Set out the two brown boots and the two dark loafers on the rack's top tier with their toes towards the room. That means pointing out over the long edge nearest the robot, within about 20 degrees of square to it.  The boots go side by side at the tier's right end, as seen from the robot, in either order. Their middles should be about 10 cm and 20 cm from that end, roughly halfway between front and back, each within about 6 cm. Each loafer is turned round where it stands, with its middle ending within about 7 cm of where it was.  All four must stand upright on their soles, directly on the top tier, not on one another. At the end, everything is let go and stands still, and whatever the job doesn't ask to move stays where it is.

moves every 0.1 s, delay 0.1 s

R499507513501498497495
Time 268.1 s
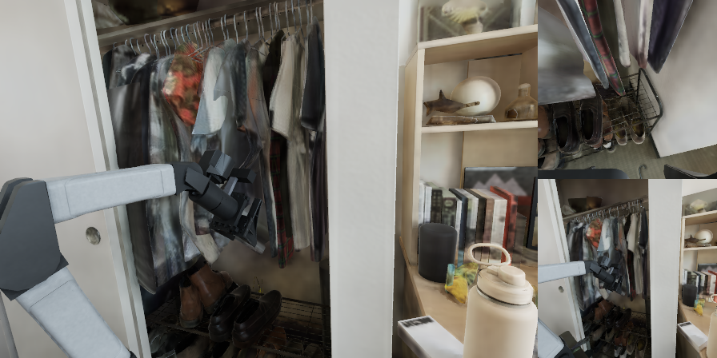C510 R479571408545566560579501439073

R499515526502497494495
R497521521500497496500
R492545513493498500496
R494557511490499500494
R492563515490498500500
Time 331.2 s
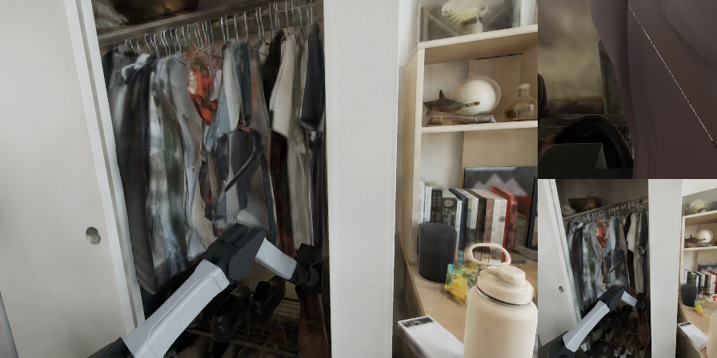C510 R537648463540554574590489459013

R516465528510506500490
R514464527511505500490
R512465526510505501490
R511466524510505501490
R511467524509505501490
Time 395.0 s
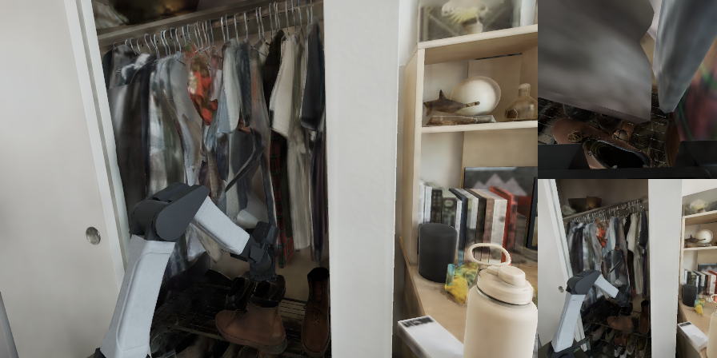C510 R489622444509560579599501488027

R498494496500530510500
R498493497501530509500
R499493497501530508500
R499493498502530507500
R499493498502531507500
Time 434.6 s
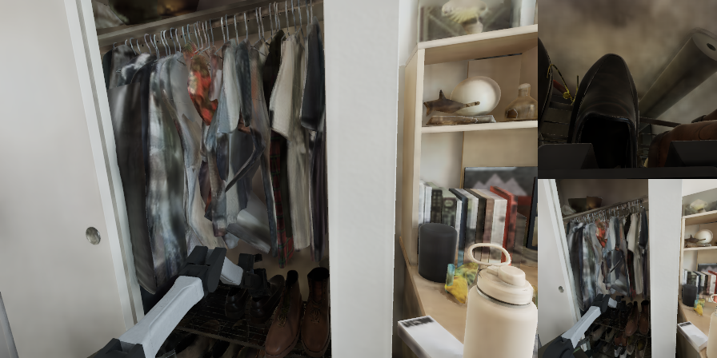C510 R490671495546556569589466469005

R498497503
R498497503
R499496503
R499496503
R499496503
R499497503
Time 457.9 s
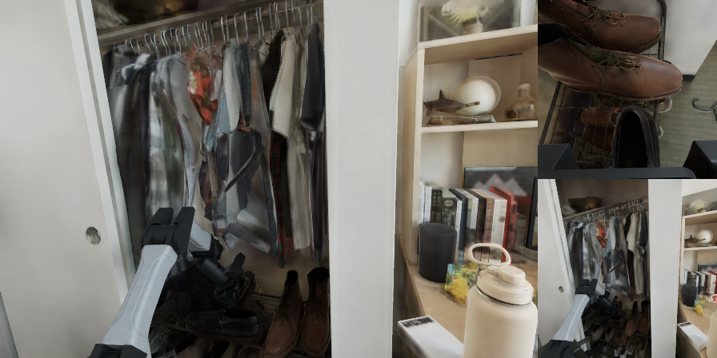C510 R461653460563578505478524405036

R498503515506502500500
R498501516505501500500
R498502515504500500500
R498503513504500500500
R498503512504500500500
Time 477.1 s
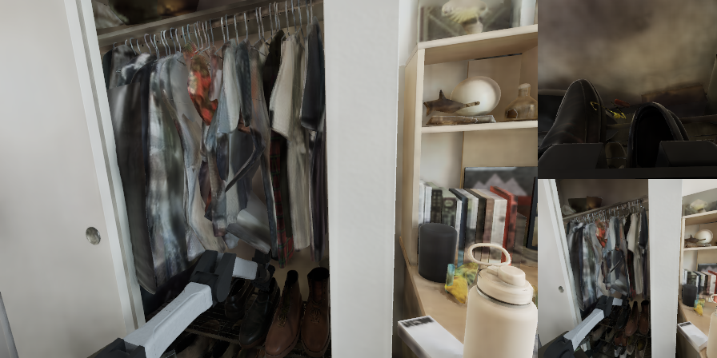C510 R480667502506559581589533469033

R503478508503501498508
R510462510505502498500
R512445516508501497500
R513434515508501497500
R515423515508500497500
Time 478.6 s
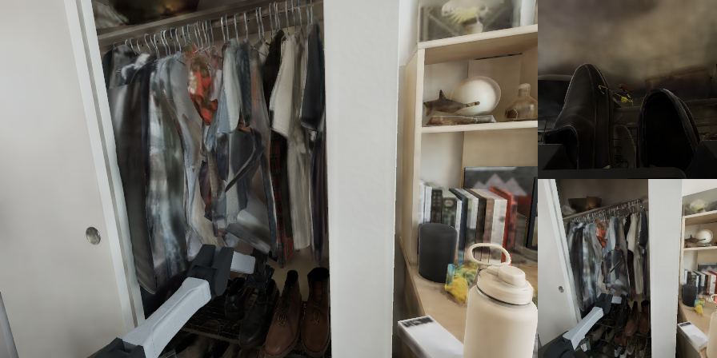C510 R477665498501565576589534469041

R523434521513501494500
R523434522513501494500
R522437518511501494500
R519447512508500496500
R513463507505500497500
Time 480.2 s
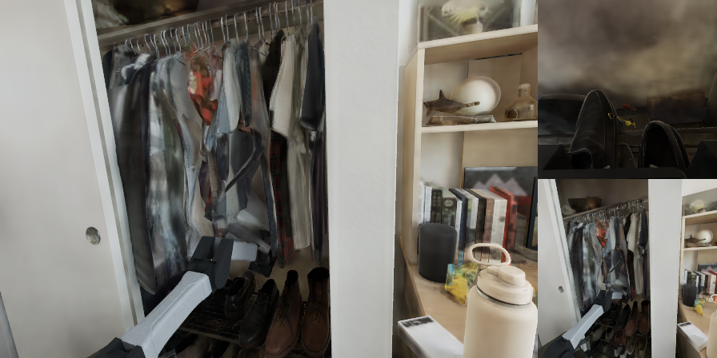C510 R482649502504559581590533471041

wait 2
R498480508505500496500
R497462516509500491500
R492461514510501489500
R488471508507502488500
R480497498502501489500
R476520491497501490500
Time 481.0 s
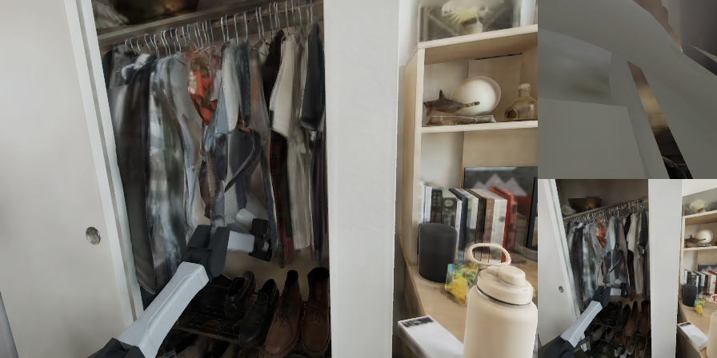C510 R483629509512542590594525476041

R478543481493501488500
R483553475491502486500
R482554473487502482495
R480551474485502480495
R474534485485502478500
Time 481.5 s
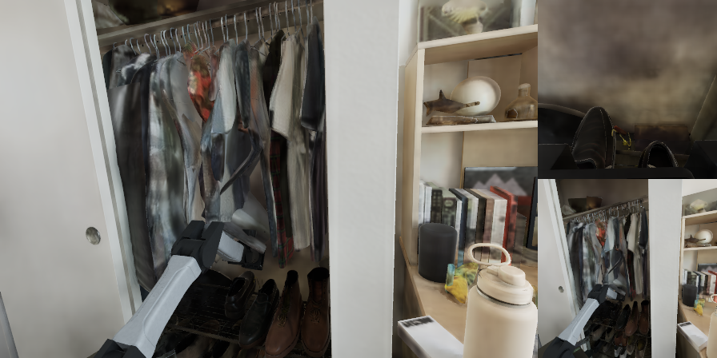C510 R477644501519547586597506475034

R469519496485502478500
R470509503486503481500
R475501509489503484500
R481497513492504486500
R483507509491505488500
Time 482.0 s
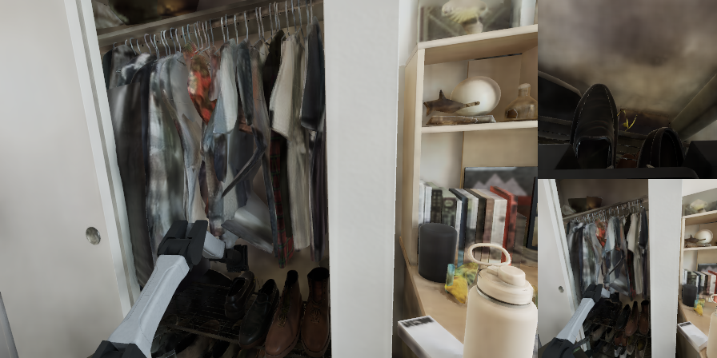C510 R465643504528554579596483478035

R482529502489505490500
R480548497488504491500
R482557492488503494500
R489559489490502496500
R496552489493502497500
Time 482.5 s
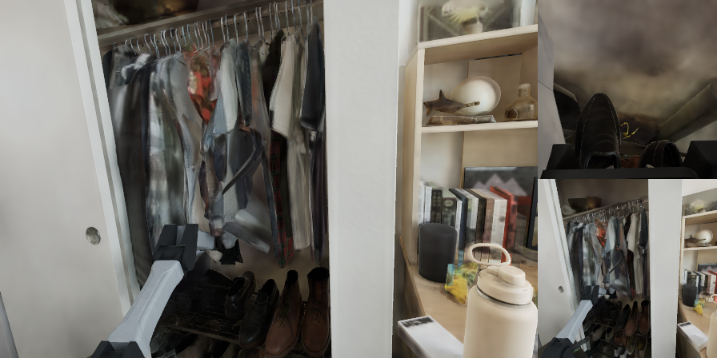C510 R458641508536555575593472477035

R500546491495502498500
R499544491495501498500
R499547490494501498500
R499549489494501499500
R499550489494501499500
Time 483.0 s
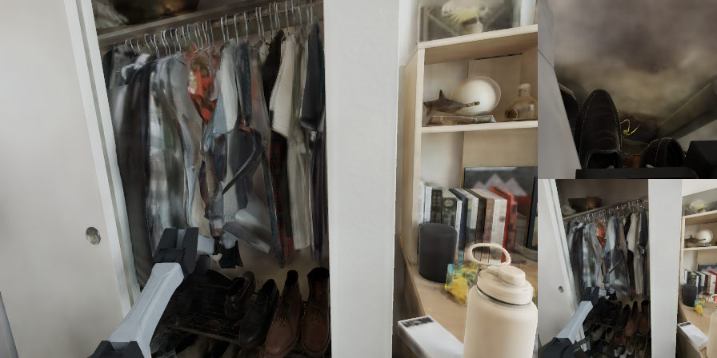C510 R459644509537554576592470476035

R498547489494501499500
R498543489494501499500
R497540490495501499500
R497538490495501499500
R497539489494501499500
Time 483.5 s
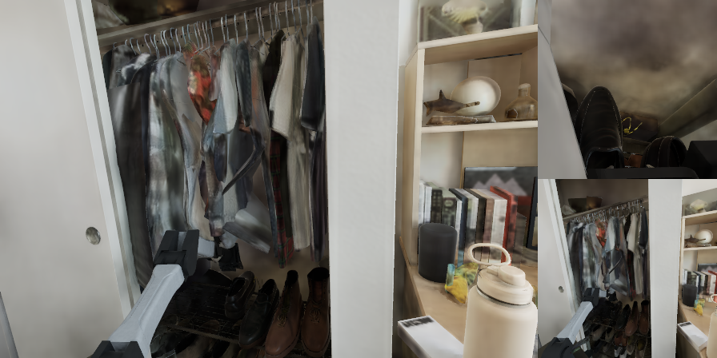C510 R459645509537553576592470476035

R498540488494501499500
R499537489494501500500
R498526491495501500500
R498512496
hold
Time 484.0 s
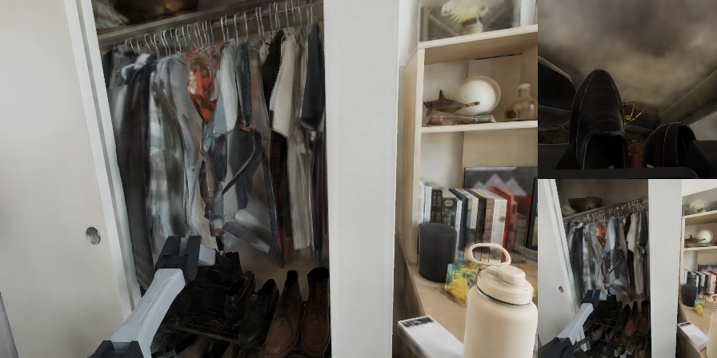C510 R459656505538558572592468476035

R498495502
R497495502
R497496502
R497496502
R498496502
R498496502
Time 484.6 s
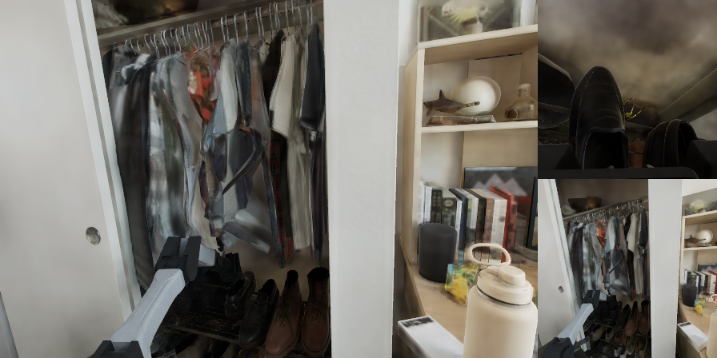C510 R459656505539558572592468476035

R500496502
R500497501
R500497501
R500498501
R500498501
R503509501502499500500
R506519501503499500500
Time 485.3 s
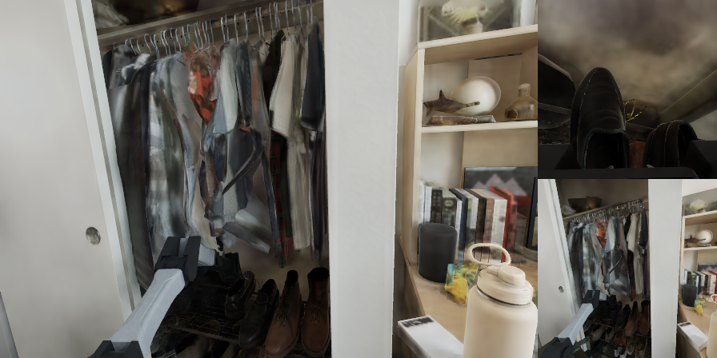C510 R459655506539557573592468476035

R505521499
R506536491
R507542489496499501500
R506537491497498501500
R507531493
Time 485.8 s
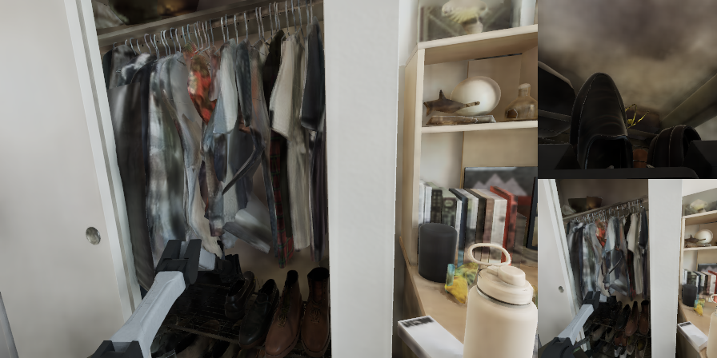C510 R458660507538554575592469475035

R509525495499499500500
R510524495
R510522494
R511522494
R511521495499499500500
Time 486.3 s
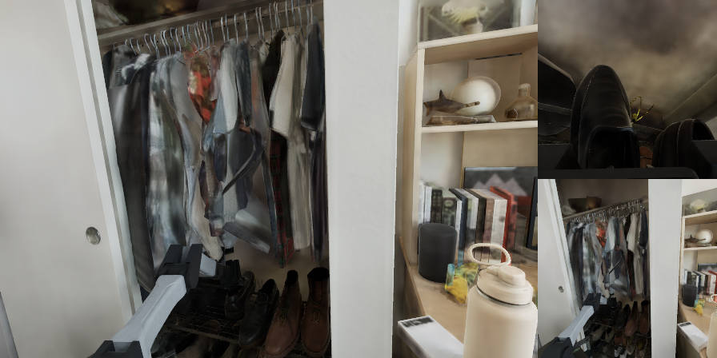C510 R459664507538553576592470476035

R511521495
R511523494499498500500
R510522493
R509520493
R508518493
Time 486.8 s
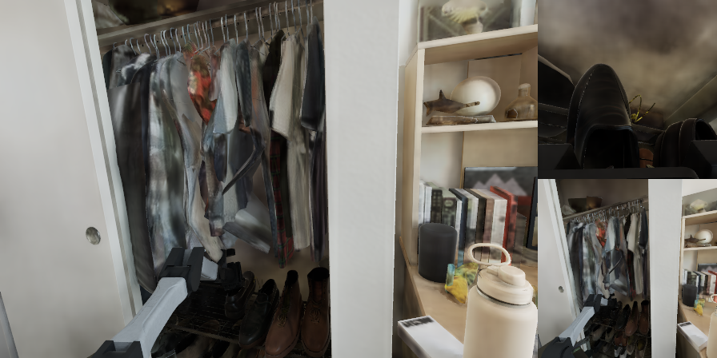C510 R460666507537552577592470476035

R507517493
R507517493
R507517493
R507516493
R505511495
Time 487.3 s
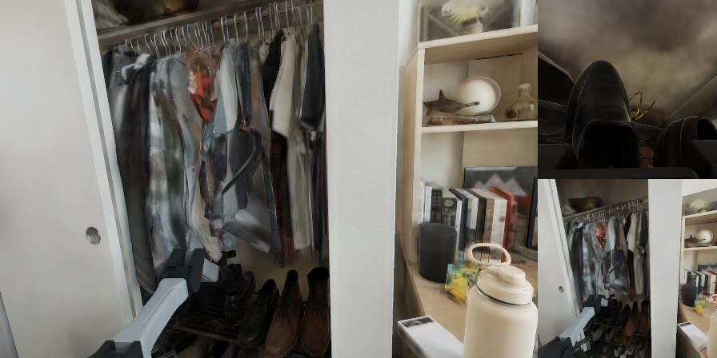C510 R461668507537552577592470476035

R501508497
R499506497
R499506497
R500506497
R500506497
R500506497
R500506497
R500506497
R500506497
R499506497
R499506497
R499506497499501500466
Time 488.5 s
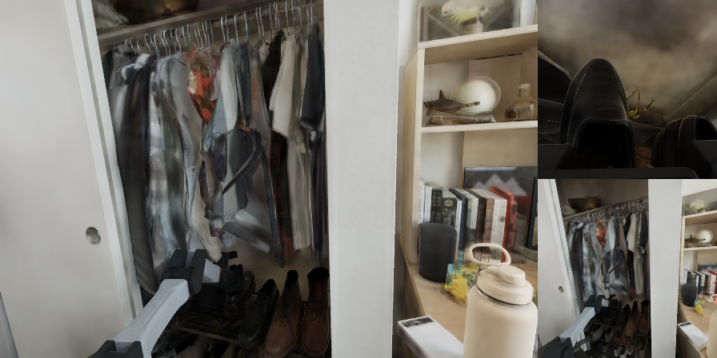C510 R462669507536552577593470477035

R500505497499501500466
R500502498499501500480
R500498499500500499494
R500498499500500499494
R500499499499500499494
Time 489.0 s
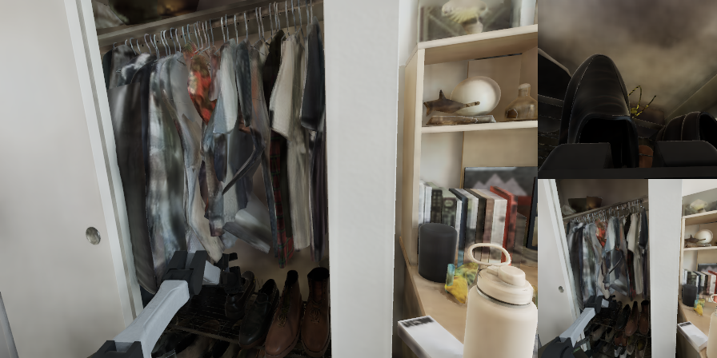C510 R462671506536553577593470477007

R500499498
R500499498
R501499498
R501499498
R500500498
R501500498
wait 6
R501484503501501499494
R501468507503501499494
R501454509505501499494
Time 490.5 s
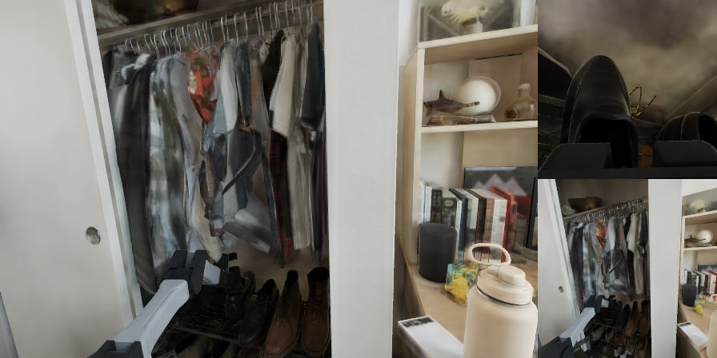C510 R462670505536554576593469478007

R502441513507501499495
R496441515508495499495
R491442519509489500496
R483449521510482501496
R477455523510476502496
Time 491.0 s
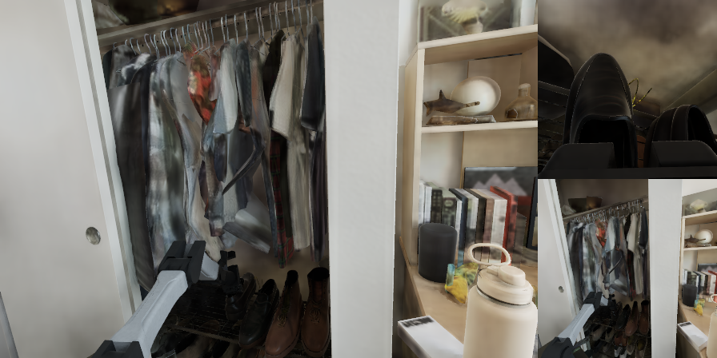C510 R461667500535557574592465483004

R472459524510471503497
R468460524510467504496
R462461522509464504496
R455463521508462505496
R452465519508461506495
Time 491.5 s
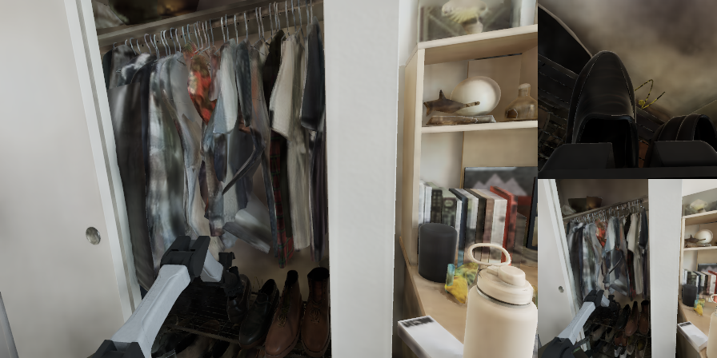C510 R460667498515559579593465508006

R451468516508460506495
R449469514508460507495
R448469513508459508494
R447468513508459508494
R446467513508459508494
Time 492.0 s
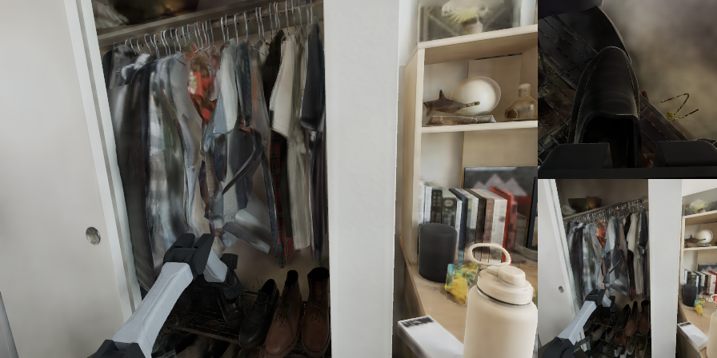C510 R454668496487561578585467540008

R448467513508459508494
R450467514509460509494
R454466515511462509493
R459465517513464509493
R466467516514468508494
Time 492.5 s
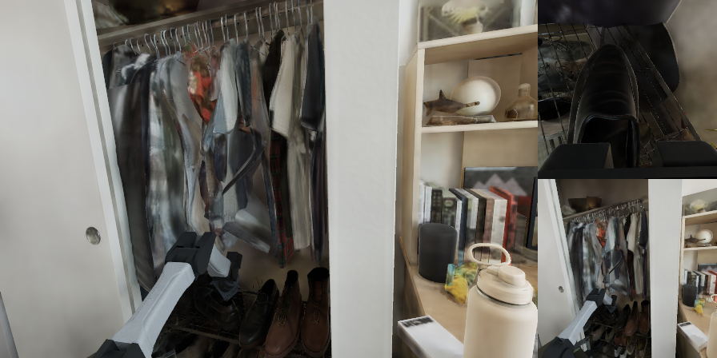C510 R443669491457565562565475571006

R474467515514471508495
R480466514514475507500
R483466515514477507500
R487467514514479507496
R490467515514481507496
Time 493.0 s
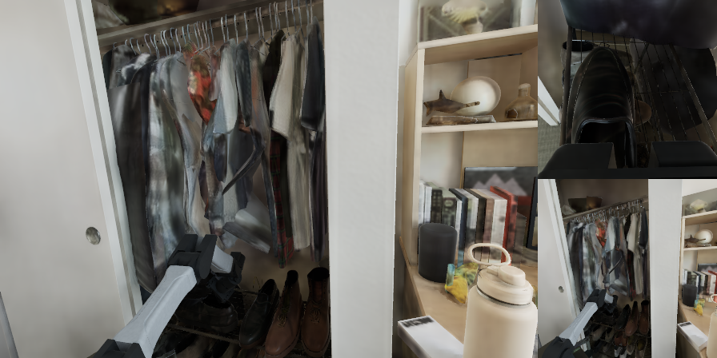C510 R438668487440564548546478586005

R492468514515483507497
R494468514515485507497
R496469514514486507497
R497470515513488506497
R498470518514491506497
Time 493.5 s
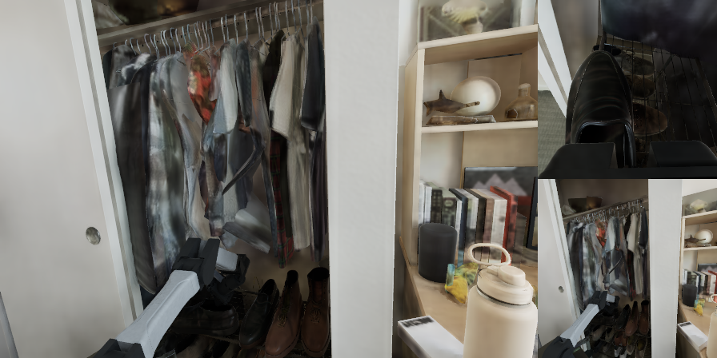C510 R437668482429562535528479594004

R498470517514492506497
R499471515512493506498
R500472514511494506498
R500473518511496506498
R499472521511498506498
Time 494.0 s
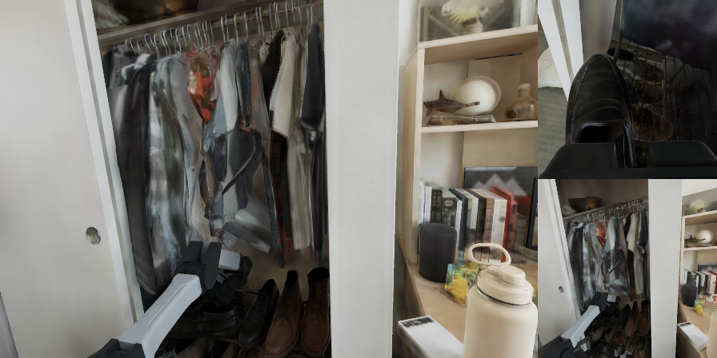C510 R437668479426560529518477595003

R499473522511500506498
R499473522510500506498
R499473521509500506498
R499473522509501506498
R499474520509501505498
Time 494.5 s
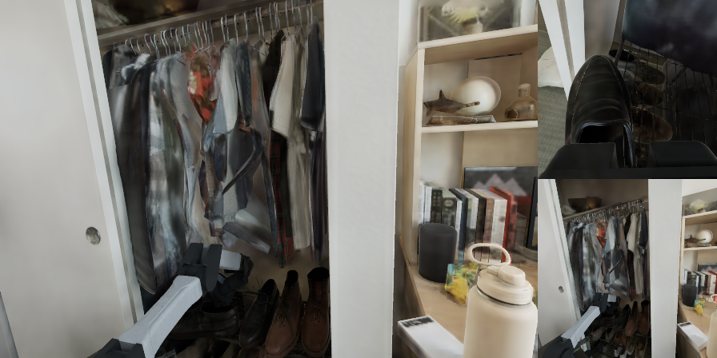C510 R437667480425559530517475595003

R499475518508501505498
R499477513505501505498
R499481510503501504498
R499486506502501503498
R499494500
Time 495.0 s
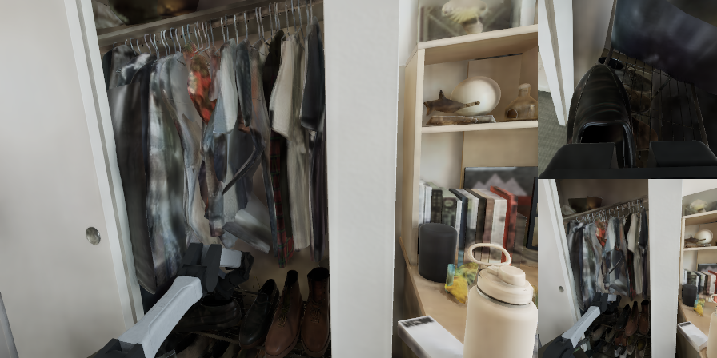C510 R436662484423554534519468593003

R499498499
R499498498
R500499498
R500499498
R499497500
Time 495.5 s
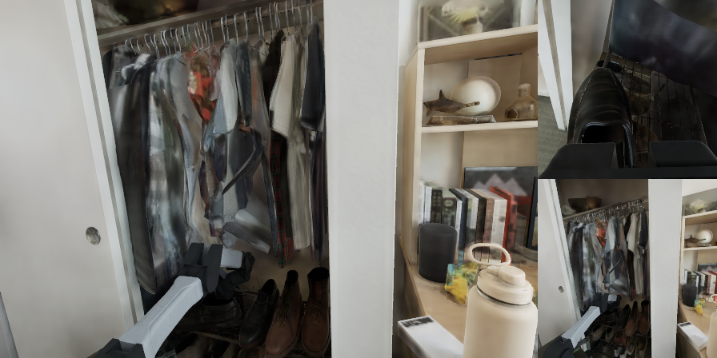C510 R437662484422552535521469593003

R499497501
R499497501
R501497501
R501497501
R502498501
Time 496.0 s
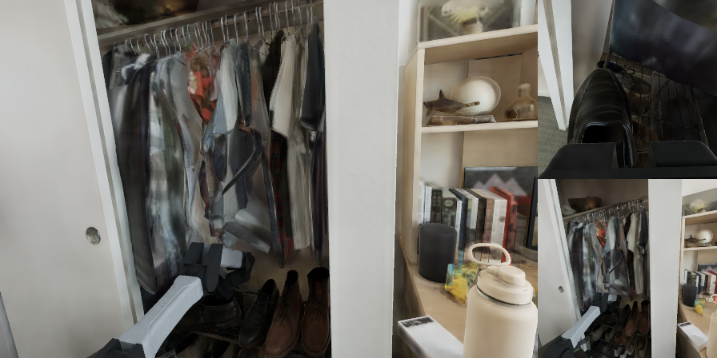C510 R437662484422553535521470593003

R502498501
R502499501
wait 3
R502501497499501503498
R503502494497502508498
R500507493497502508498
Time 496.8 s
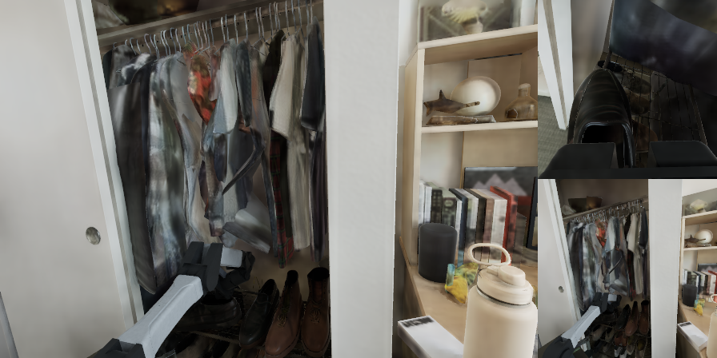C510 R437661483422553534521470593003

R500510495498502508498
R499513497498502508498
R498514496498502508498
R497516496498502507498
R496520496499502507498
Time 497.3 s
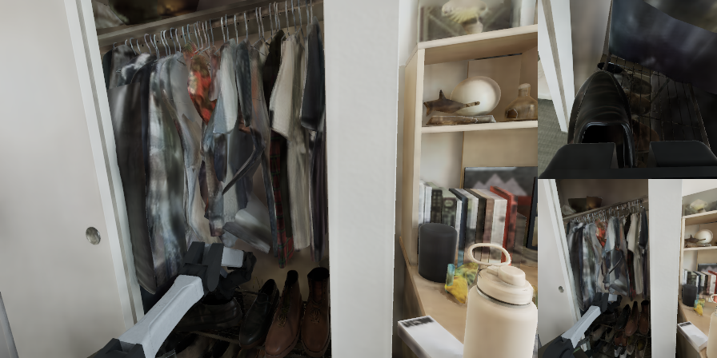C510 R438661484422551536523471593003

R495524493497501507498
R494525490496501507498
R494524490496500506498
R494524490496500506498
R494524490496500506498
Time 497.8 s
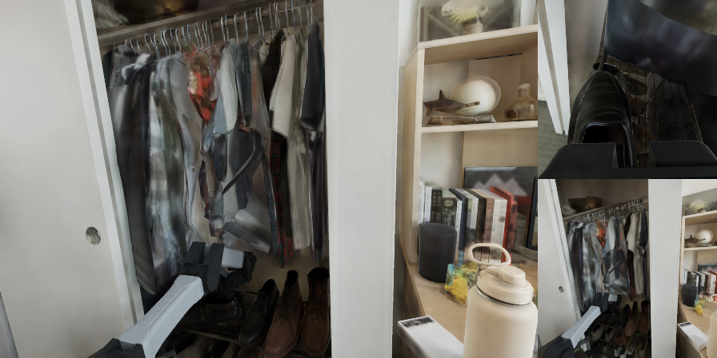C510 R438661485422550537524470592003

R494524490496500506498
R494524490496500506498
R494523490496500505498
R494520492496500504498
R496515494497500502498
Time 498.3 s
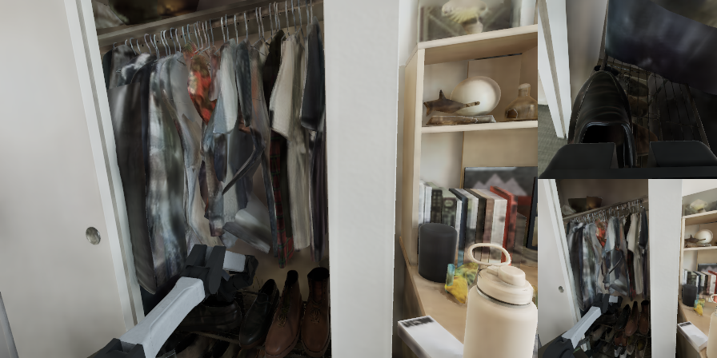C510 R438664483420547537527472592003

R496510496
R497506498
R497504499
R498504499
R498503499
R498503499
R498503499
R498503499
R498503499
R498503499
R498503499
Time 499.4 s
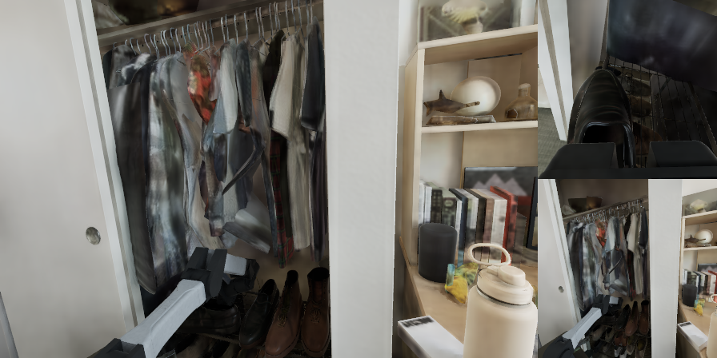C510 R438666483419546537527474593003

R498503499
R498503498
R498503498
R499501500500500500525
R500500501500500500525
R501495503501501500520
R508489506503502500500
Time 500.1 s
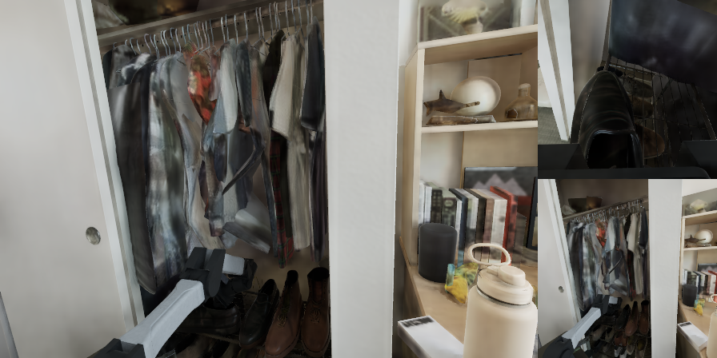C510 R434666483419547534524474593029

R517479509504503499500
R520469511505503499500
R521460511506503499500
R522450514508502498500
R522448509507502499500
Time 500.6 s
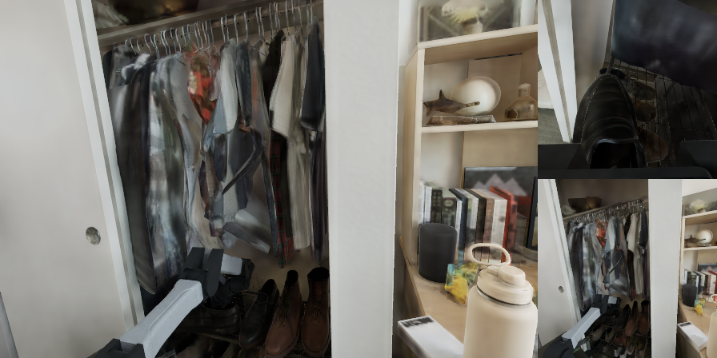C510 R433666482418547533524476594027

R522448507506501499500
R522455507507501499500
R522464510509502498500
R522466514510502498500
R521467512508503498500
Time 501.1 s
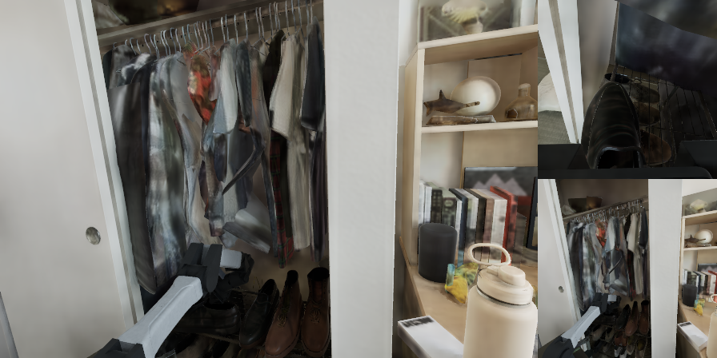C510 R433661481418547531523477595027

R521467512508503499500
R522467512508503499500
R520471510507503499500
R515479507505502499500
R506491502
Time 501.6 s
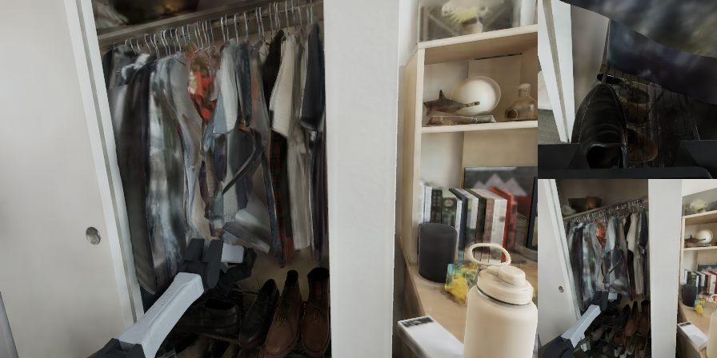C510 R438652484420547537525470592027

R498502498
R496506497
R496506497
R497505498
R498505498
R499505498
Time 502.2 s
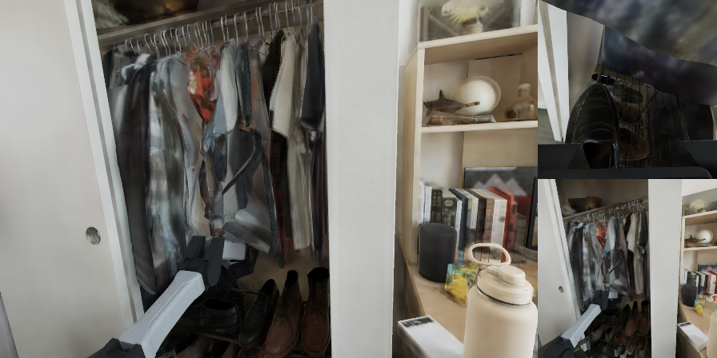C510 R439651484420546537525469592027

R499505499
R499504499
R499504499
R499505499
R505503504495506502505
R511501510491513504505
R515500513486519505500
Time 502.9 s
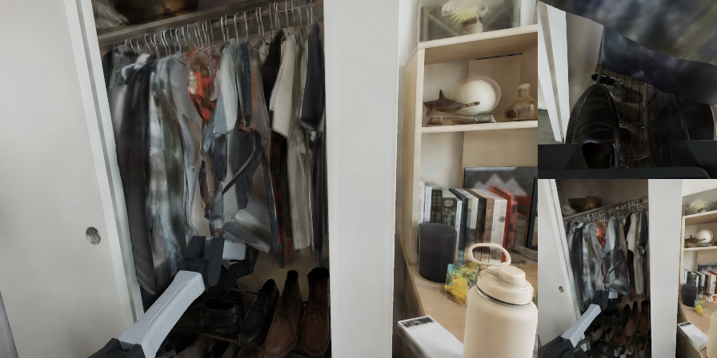C510 R440651486420546540528470591032

R516501511481522507500
R516502510479524507500
R518500513480525507500
R520501513481526506500
R520504513481527506500
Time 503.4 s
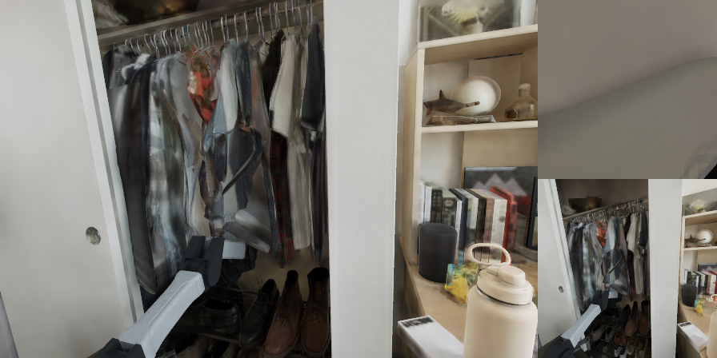C510 R444649492428548550552488585032

R519509510481528506500
R518511510482528506500
R516515508481528507505
R514517507481529507505
R513518508484529506500
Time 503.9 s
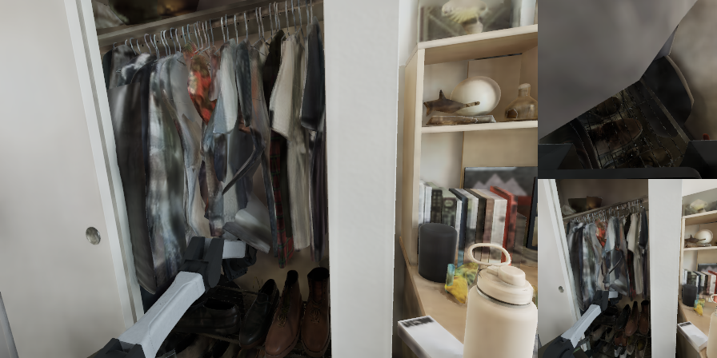C510 R449651496442554561575507566036

R512517509485529505500
R507519506484529505500
R502522504484529506500
R499520506485529505500
R497520505485529505500
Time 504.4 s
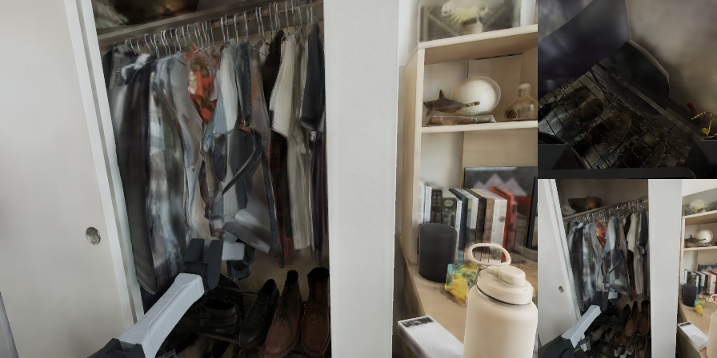C510 R453653500458560569590517540036

R497519504486530505500
R498514505488530504500
R498507505490531503500
R498504505491531503500
R497500502490531503500
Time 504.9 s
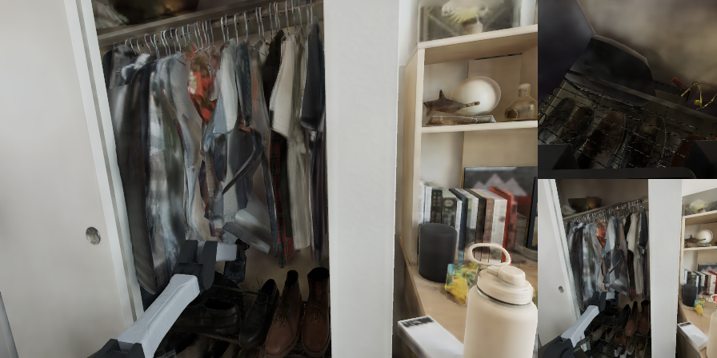C510 R450658501478568569597525506036

R497492503491531503500
R498485504493531502500
R499476509497532501500
R499470509499532501500
R499464509500532501500
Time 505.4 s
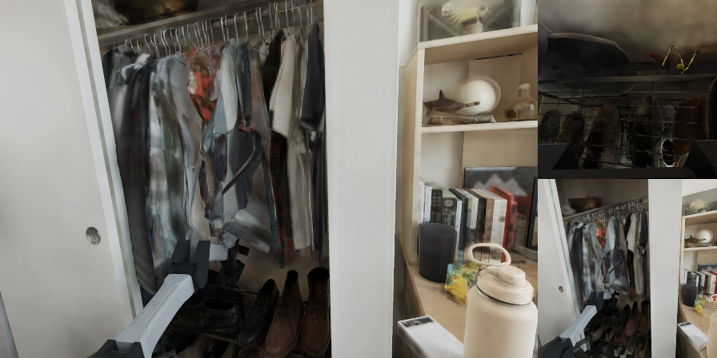C510 R447662498497579561592527470036

R498459507501532500500
R497456507502532500500
R496458504502533500500
R495463501502533500500
R496468498503533500500
